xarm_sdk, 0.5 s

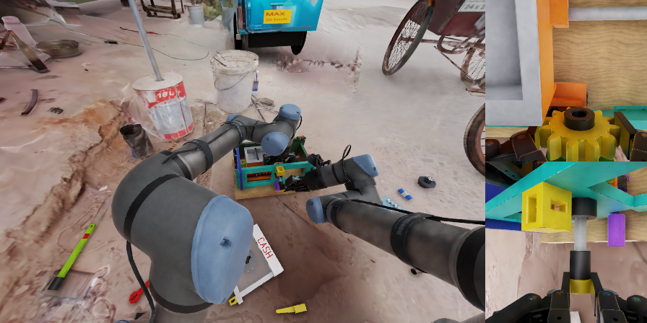R 494 -133 133, 14 72 -68, 13 -70 -71, 20. L 605 -107 121, -1 4 -100, 17 -98 -4, 67. Camera 94 4 750, 66 6 -75, 6 -100 -3
right.set_servo_cartesian([493.9, -132.6, 133.3, -133.9, -10.9, -0.7])
right.set_gripper_position(196)
left.set_servo_cartesian([605.4, -107.1, 120.8, -177.7, 0.2, 10.1])
left.set_gripper_position(648)

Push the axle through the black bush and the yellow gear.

right.set_servo_cartesian([499.3, -131.3, 133.3, -133.9, -10.9, -0.7])
right.set_gripper_position(1)
left.set_gripper_position(256)
